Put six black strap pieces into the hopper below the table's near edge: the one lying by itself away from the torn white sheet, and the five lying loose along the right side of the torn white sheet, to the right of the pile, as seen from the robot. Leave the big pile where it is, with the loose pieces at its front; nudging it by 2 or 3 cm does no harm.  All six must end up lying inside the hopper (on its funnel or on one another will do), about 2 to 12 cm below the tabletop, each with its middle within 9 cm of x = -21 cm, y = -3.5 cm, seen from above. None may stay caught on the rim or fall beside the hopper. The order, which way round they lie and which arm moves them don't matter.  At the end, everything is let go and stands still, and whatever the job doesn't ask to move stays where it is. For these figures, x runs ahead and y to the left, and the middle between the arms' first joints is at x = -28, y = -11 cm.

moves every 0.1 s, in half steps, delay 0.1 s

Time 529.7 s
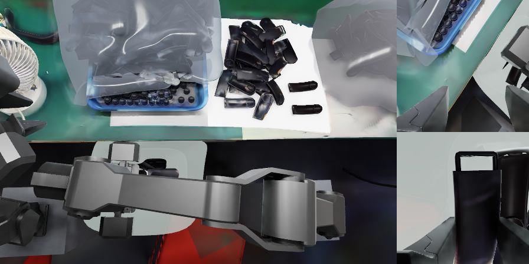C575 R477654251504600500498500600022 L450594278537589526560499420037

R500522500500502500519
R500506500500500500519
R499498498500500500514
hold
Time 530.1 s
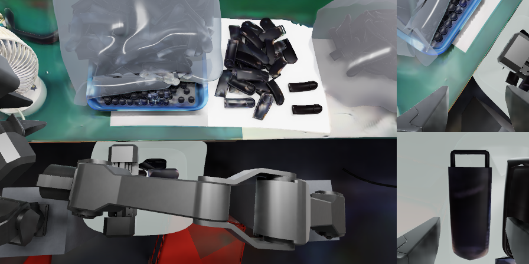C575 R476658251504600500497500600042 L450594278537589526560499420037

hold
hold
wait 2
R504480502
R507460505500496500500
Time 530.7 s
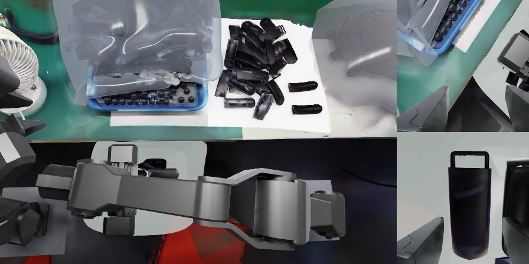C575 R476657251504600500497500600039 L450594278537589526560499420037

R520428512
R529402520500496500500
R558400535
R579408549500496500500
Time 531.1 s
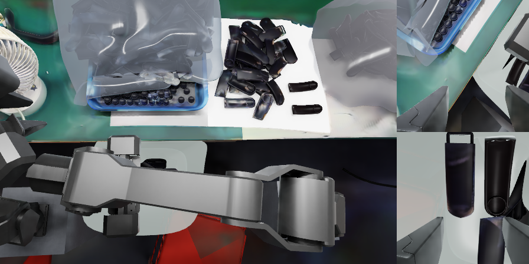C575 R481642254504600500495500600039 L450594278537589526560499420037

R601444562
R610472567500496500500
R618496571
R617502572500496500500
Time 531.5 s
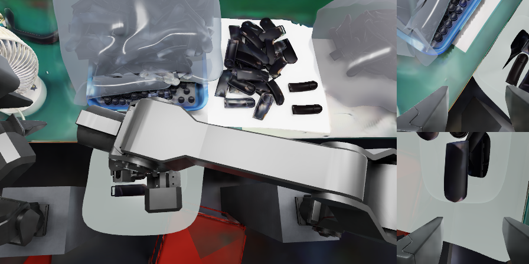C575 R500631267504600499492501600039 L450594278537589526560499420037

R618504571
R617502569500496500500
R618502571
R618504571500496500500
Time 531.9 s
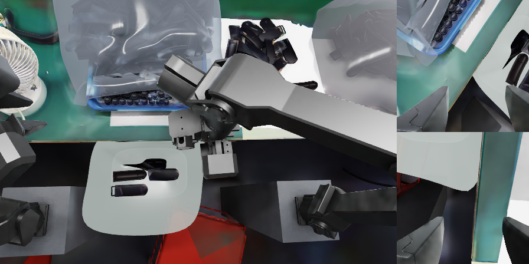C575 R524631281503600499490502600039 L450594278537589526560499420037

R618504571500496500500
R618504571500496500500
R618502571500496500500
R618502571500496500500
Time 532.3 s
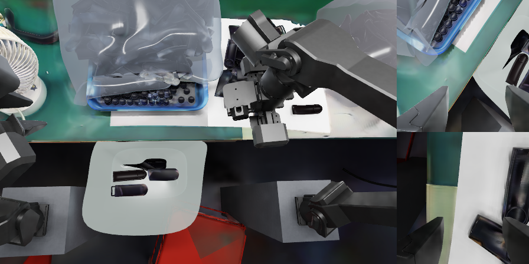C575 R548631296502600498488502599039 L450594278537589526560499420037

R618504571
R618504571500496500500
R610502567
R602502564500496500500
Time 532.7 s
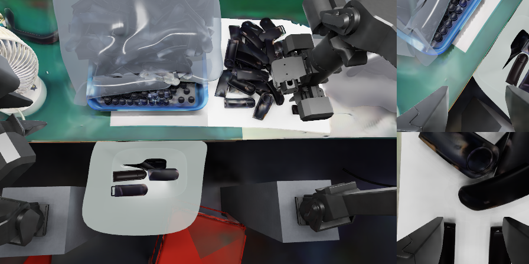C575 R571632310501600498485502599039 L450594278537589526560499420037

R574502545
R554500531500496500500
R523500515
R507500505
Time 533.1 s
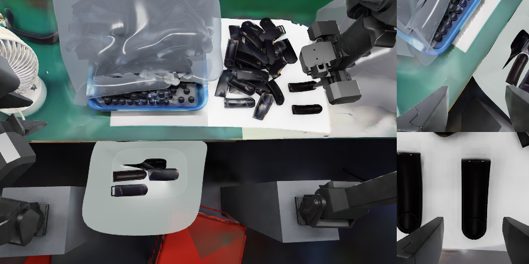C575 R585632319501600498483502598039 L450594278537589526560499420037

hold
hold
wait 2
R503520503
R504536507
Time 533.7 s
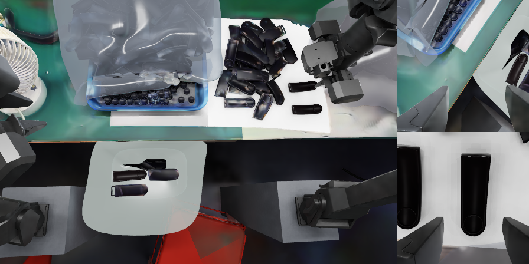C575 R586633319501600497482503598039 L450594278537589526560499420037

R502554506
R500560503
R500550500
R500536500
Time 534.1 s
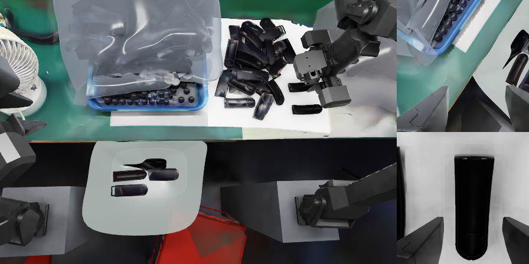C575 R586643320501600498483503598039 L450594278537589526560499420037

R498518501501500502470
R500506500500500500470
R501500502500500500483
R500500500500500500489
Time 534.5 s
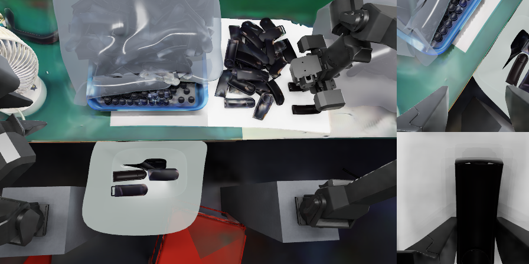C575 R586646320501600498483502598021 L450594278537589526560499420037

R500500500500500500489
R499502498500500500489
R500484500
R500466500
R491442495
R481428487
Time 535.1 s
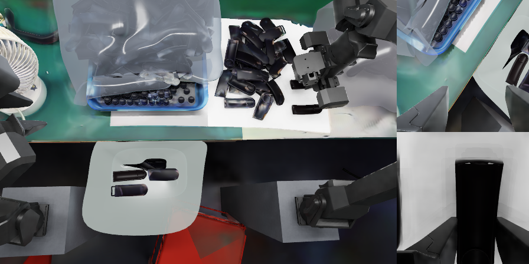C575 R586642320501600498483502598021 L450594278537589526560499420037

R473444483
R473464483
R484486490
R495494497
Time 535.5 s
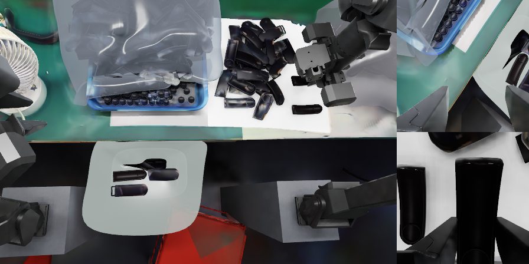C575 R581632317501600498482502598021 L450594278537589526560499420037

hold
hold
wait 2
R481500490
R462500479500502500490
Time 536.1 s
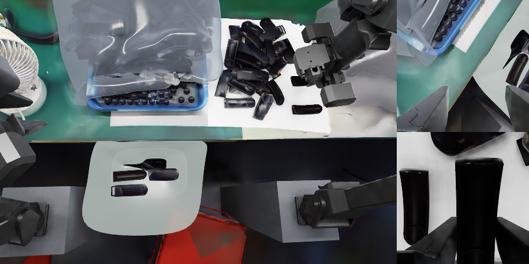C575 R581632316501600498482502598021 L450594278537589526560499420037

R427500465
R402502451500506500490
R381500440
R375500437500504500490
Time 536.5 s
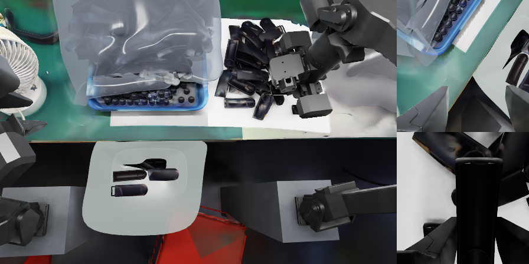C575 R565632309502600498484502599021 L450594278537589526560499420037

R373500434500504500490
R374500436
R376500434500504500490
R377502430500506500490
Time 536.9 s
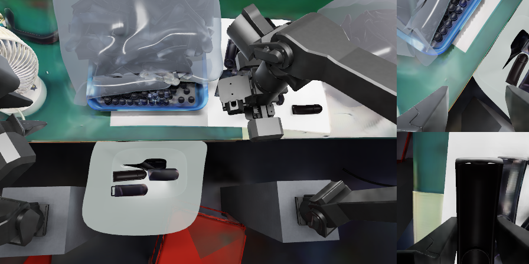C575 R539632296502600499487501599021 L450594278537589526560499420037

R381502425
R381504419500504500490
R386504415
R390506412500506500490
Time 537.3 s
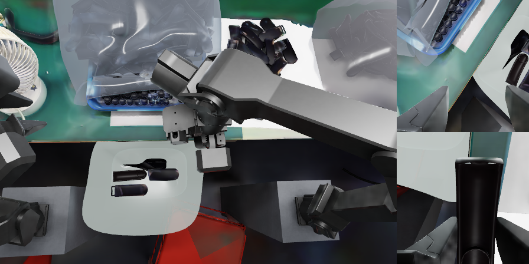C575 R515633280503600500489501599021 L450594278537589526560499420037

R394506406
R396510402500504500490
R400522404500504500490
R403532404500504500490
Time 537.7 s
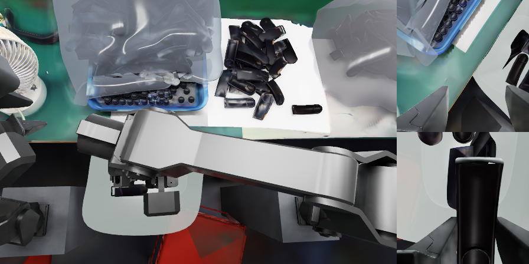C575 R494635261503600500492500600021 L450594278537589526560499420037

R419556421500506500490
R432572434
R453574456500504500490
R468564467
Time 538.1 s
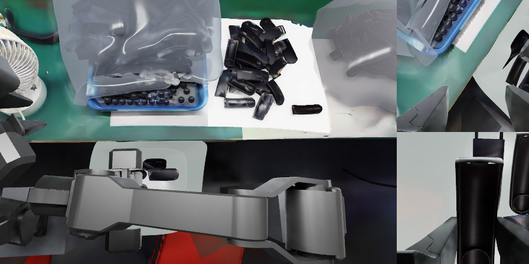C575 R479647246504600501495500600021 L450594278537589526560499420037

R486550486500502500490
R495542497
R500522500500502500518
R500508500500502500518
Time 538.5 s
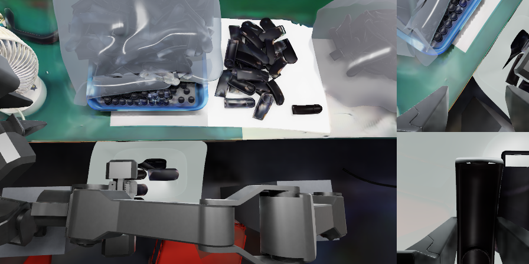C575 R477657243504600501496499600022 L450594278537589526560499420037

R500500500500500500514
hold
hold
hold
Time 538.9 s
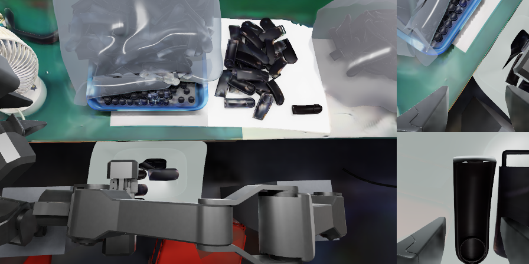C575 R477657243504600501497499600036 L450594278537589526560499420037

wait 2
R504482502500500500505
R507464505500500500505
R519428510
R528404515500498500500
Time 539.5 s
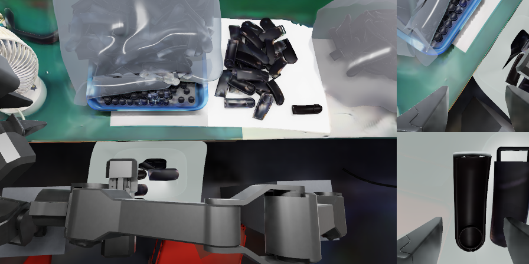C575 R478652243503600501496499600041 L450594278537589526560499420037

R557400531
R578410542
R601444554500498500500
R612470560
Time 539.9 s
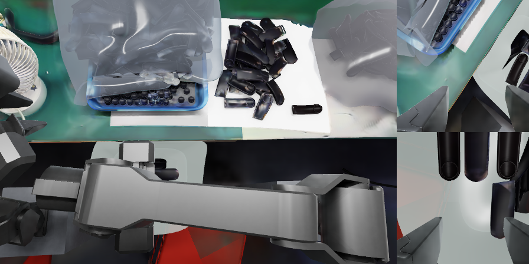C575 R489633250503600500496500600041 L450594278537589526560499420037

R619494562
R618500564
R619504562500498500500
R619506562
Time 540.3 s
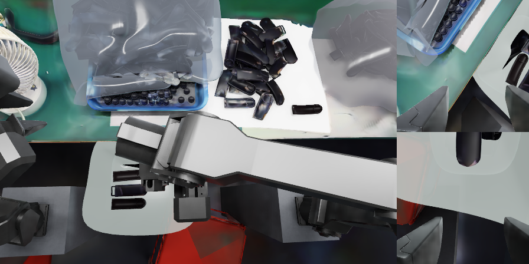C575 R513630263503600500495500600041 L450594278537589526560499420037

R619504562500496500500
R619504562
R619504562
R619504562
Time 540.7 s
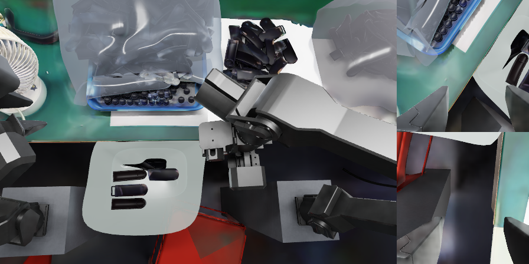C575 R537630276502600500493501600041 L450594278537589526560499420037

R618502564500498500500
R619504562
R619504562
R621504561498498501500
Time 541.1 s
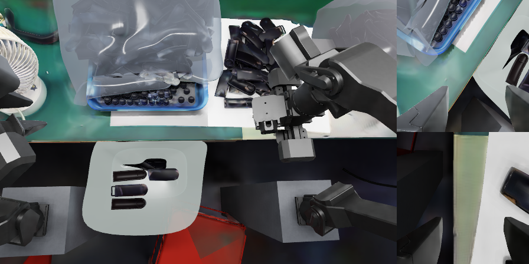C575 R561631289502600499493501600041 L450594278537589526560499420037

R612502560
R604502557500496500500
R574502540
R553500529
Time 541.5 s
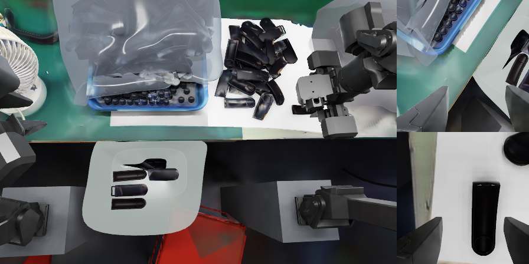C575 R583632300501600498491502600041 L450594278537589526560499420037

R523500512
R507500505
hold
hold
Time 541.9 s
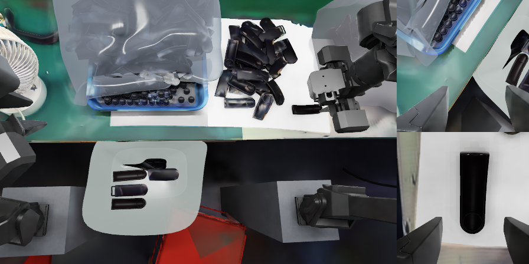C575 R587632303501600498490502600041 L450594278537589526560499420037

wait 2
R501520502
R502540506
R503556503
R500562503
